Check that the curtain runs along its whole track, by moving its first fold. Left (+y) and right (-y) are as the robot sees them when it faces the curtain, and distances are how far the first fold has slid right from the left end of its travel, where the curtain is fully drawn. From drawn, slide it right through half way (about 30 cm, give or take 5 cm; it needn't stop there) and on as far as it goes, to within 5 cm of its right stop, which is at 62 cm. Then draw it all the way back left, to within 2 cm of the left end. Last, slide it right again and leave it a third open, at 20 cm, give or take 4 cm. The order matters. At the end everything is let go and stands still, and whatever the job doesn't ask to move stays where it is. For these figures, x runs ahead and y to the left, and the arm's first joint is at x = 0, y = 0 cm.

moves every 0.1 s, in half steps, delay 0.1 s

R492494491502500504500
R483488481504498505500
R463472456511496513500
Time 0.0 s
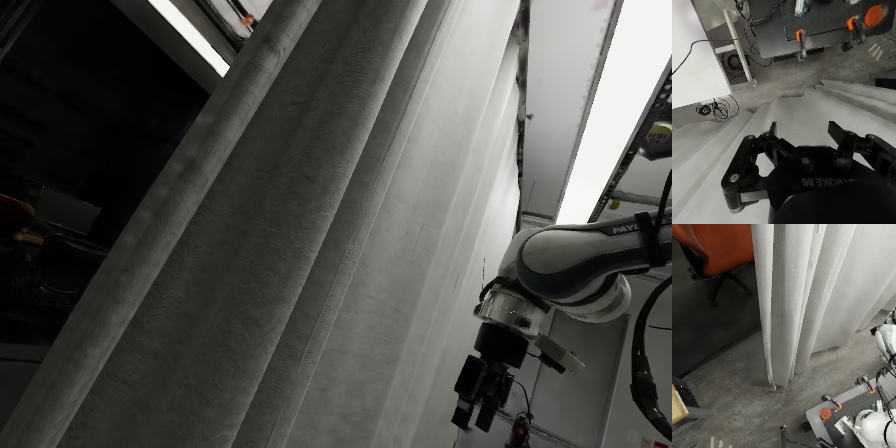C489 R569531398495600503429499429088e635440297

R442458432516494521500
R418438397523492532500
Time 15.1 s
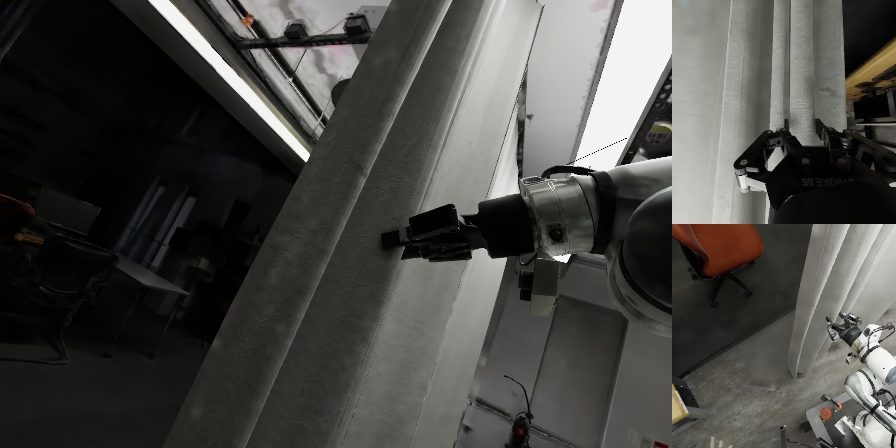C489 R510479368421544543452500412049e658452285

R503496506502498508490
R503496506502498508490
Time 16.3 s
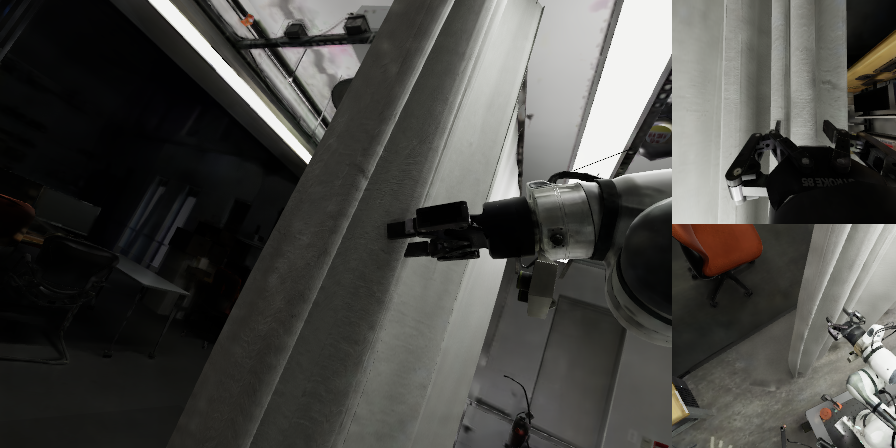C489 R511476370419538544452499412079e660452287

R547520463498498492500
R567526453498498492500
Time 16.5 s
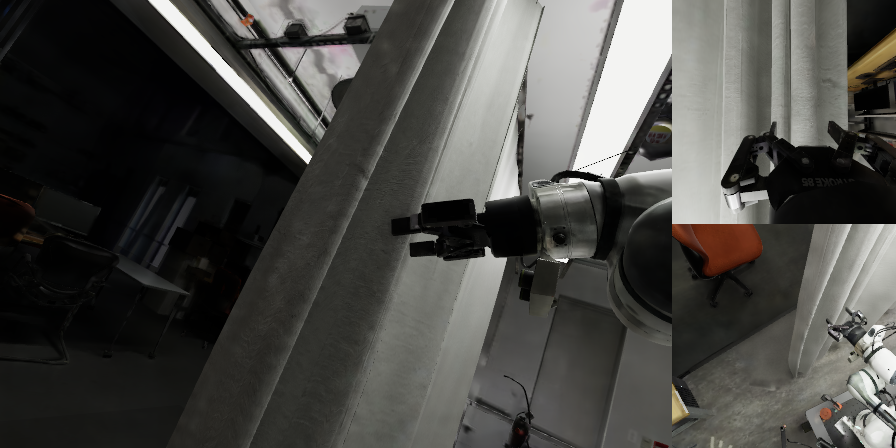C489 R512474370418538544452498412087e661453287

R579530447496498491500
R585532445497498489500
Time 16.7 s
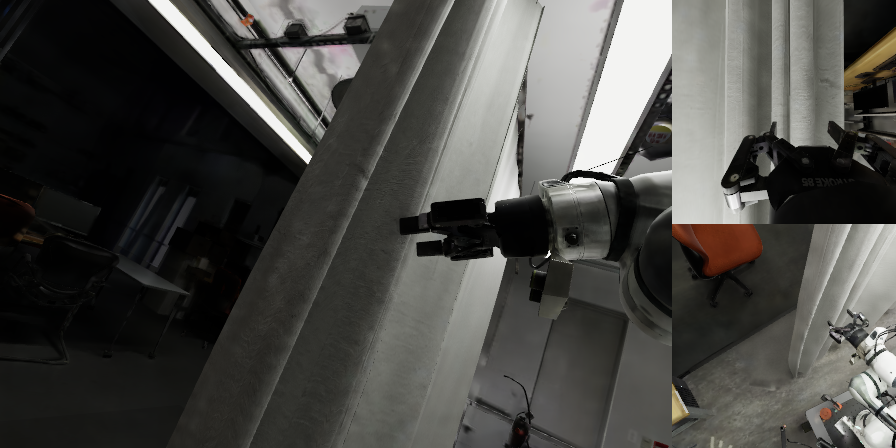C489 R516474367418537543453498412087e666457284

R576534452497498489500
R567536460497500489500
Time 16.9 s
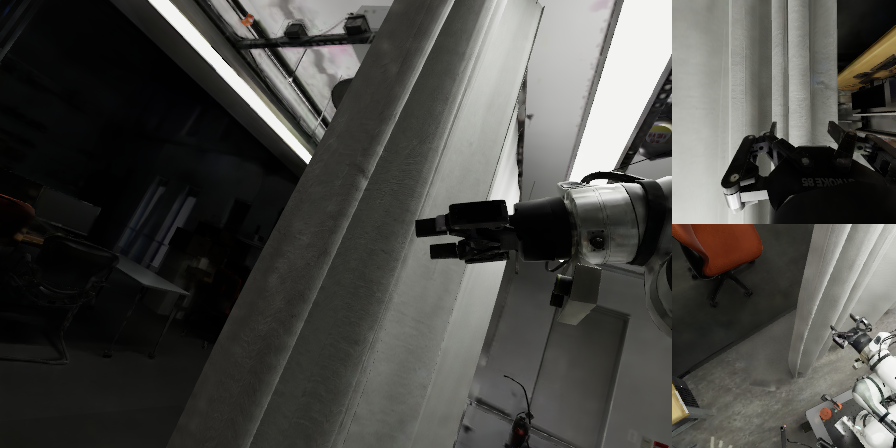C489 R520473364417537543453498412087e670462282

R548538472497500489500
R533540482498500487500
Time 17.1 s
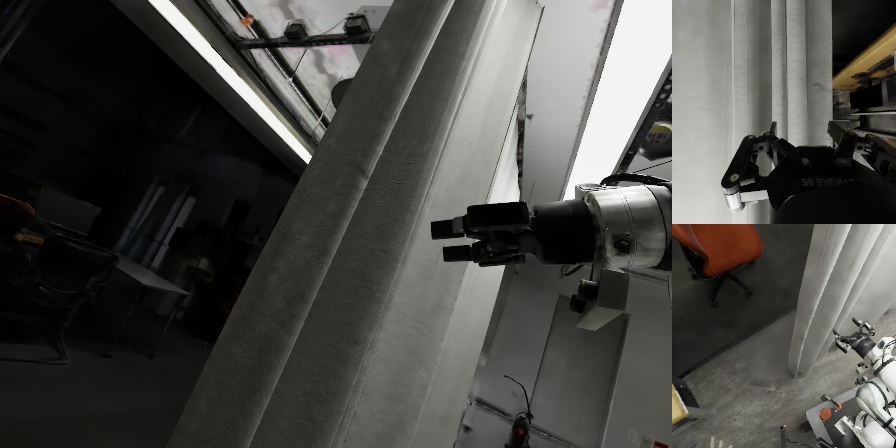C489 R523473362417537542453497412087e673465280

R522540490498502487500
R517540491498502487500
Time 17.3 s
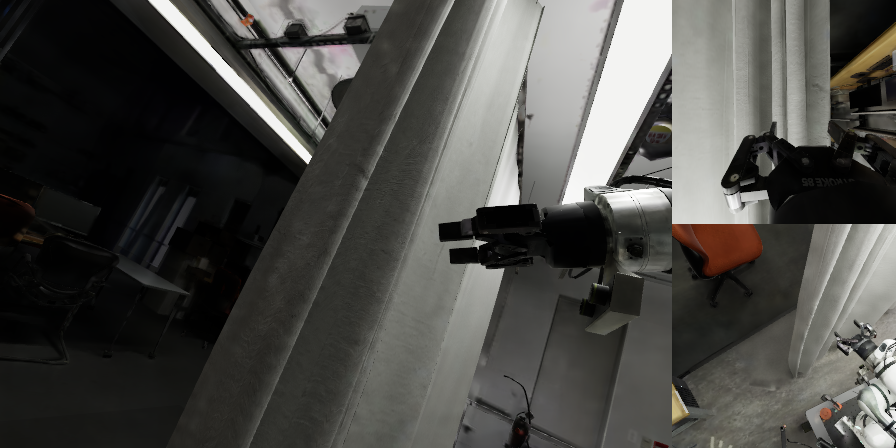C489 R524473361417536542454497411087e675468279

R514538492499502486500
R513536494498502487500
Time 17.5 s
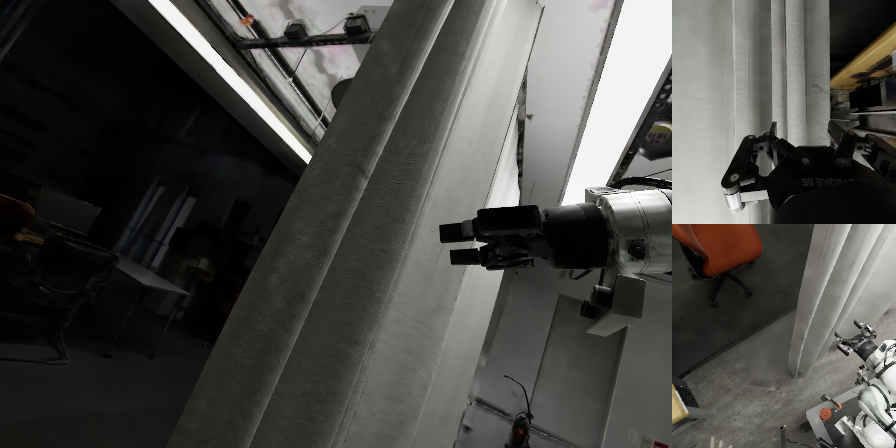C489 R525474361417537542454497411087e675468279

R513530494500502488500
R510522494501502491500
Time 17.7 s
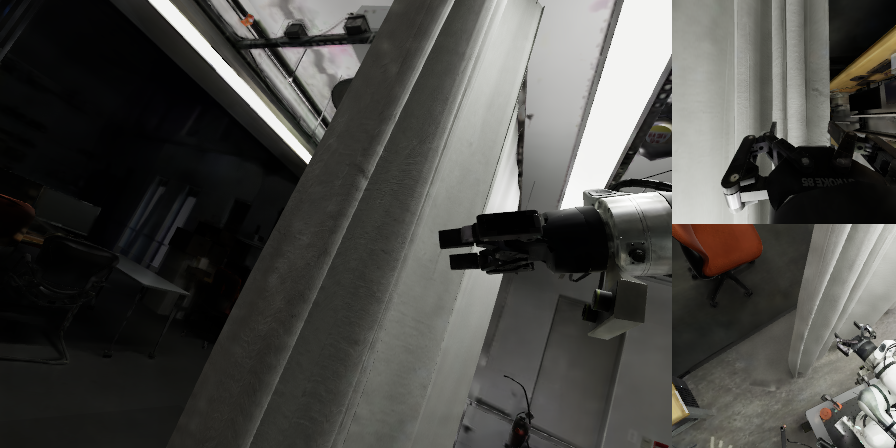C489 R525476361418539542454498411087e676469279

R507514495
R504506498
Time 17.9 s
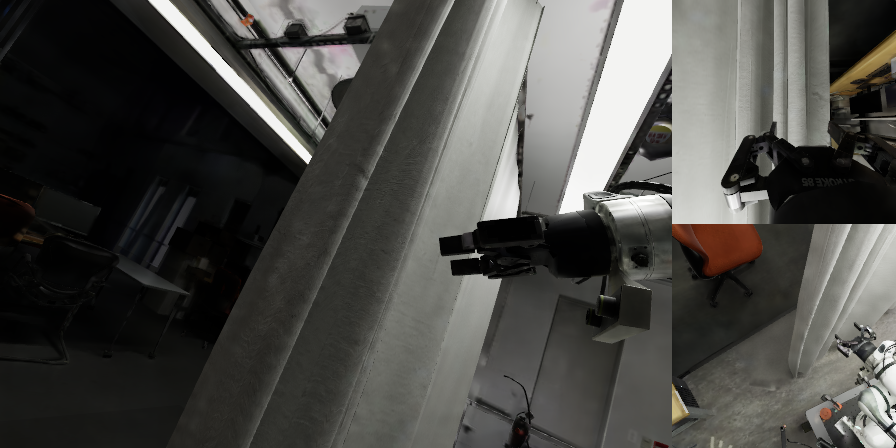C489 R526478361419541543453499412087e676470277

hold
hold
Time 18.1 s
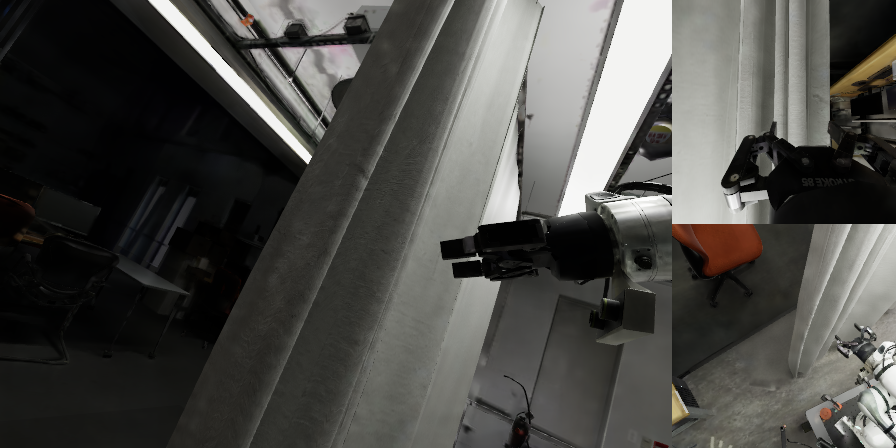C489 R527478360420541543453500412087e676470276

R496498500
R496498500
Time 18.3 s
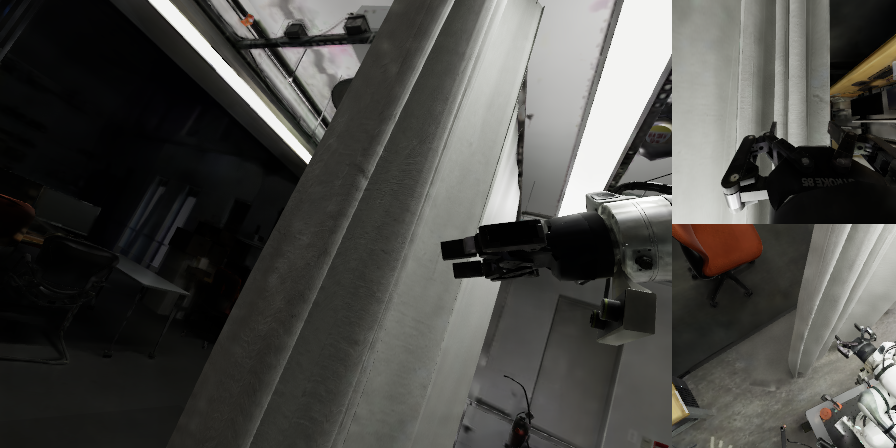C489 R527478361420541543453500412087e676470276

R496498500
R496498500
R496498500
R496498500
R496498500
R496498500
R496498500
R496498500
R496498500
R496498500
R497498501
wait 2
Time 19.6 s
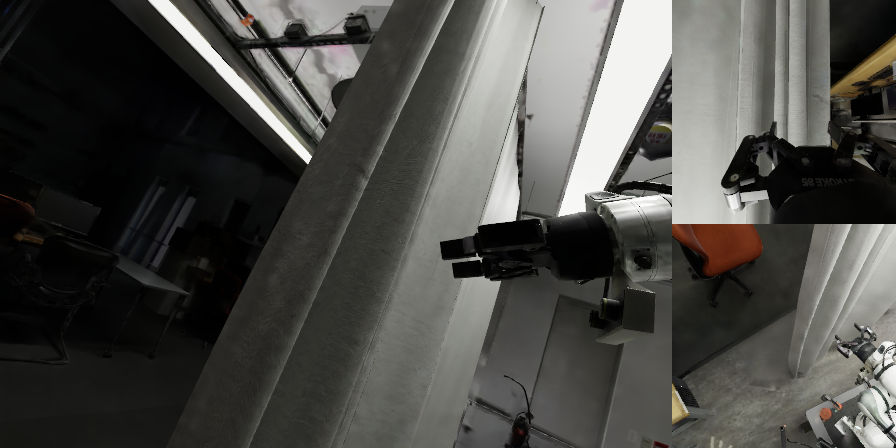C489 R527478361420542543453500412087e676470276

hold
hold
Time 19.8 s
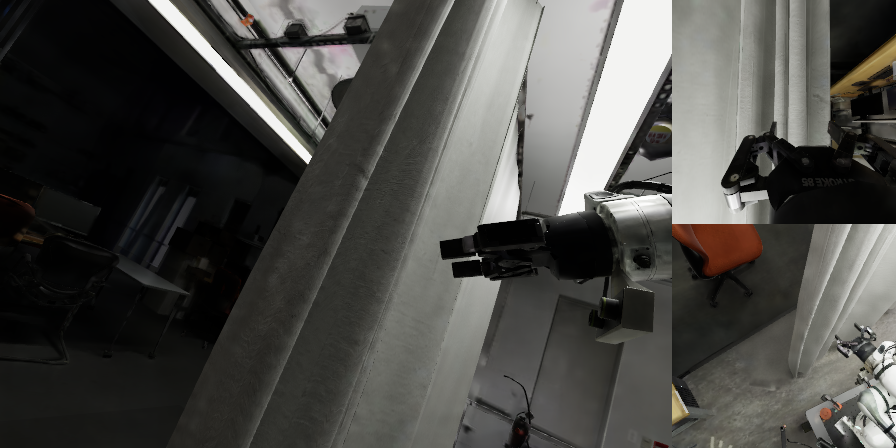C489 R526478361420542543453500412087e676470276

hold
hold
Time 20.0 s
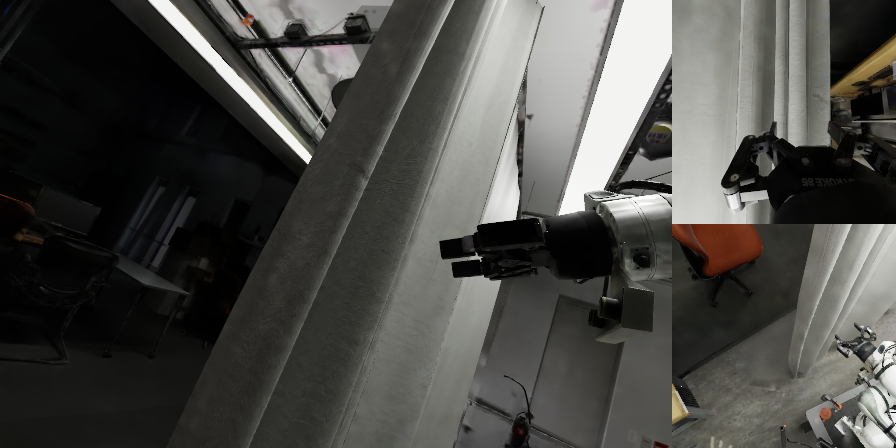C489 R526478361420542543453500412087e676470276

hold
hold
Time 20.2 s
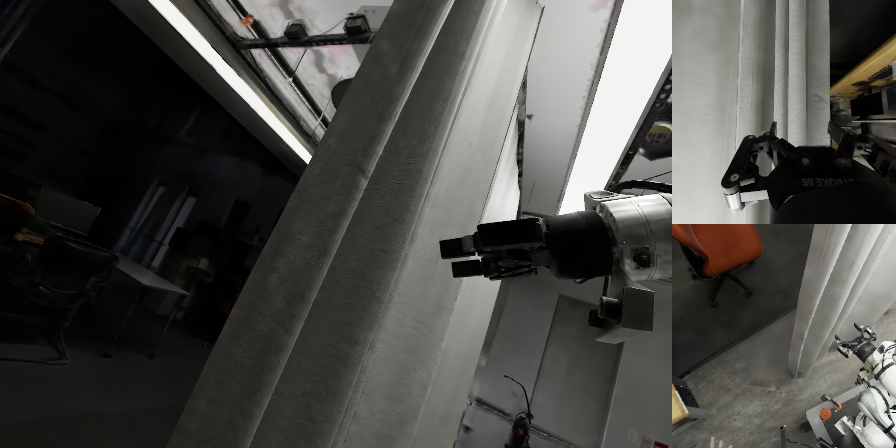C489 R526478361420542543453500412087e676470276

hold
hold
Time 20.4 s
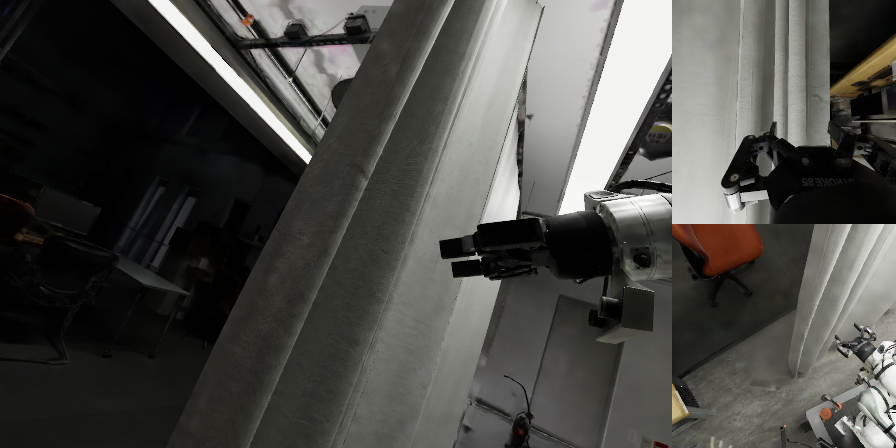C489 R526478360420542543453500412087e676470276

hold
hold
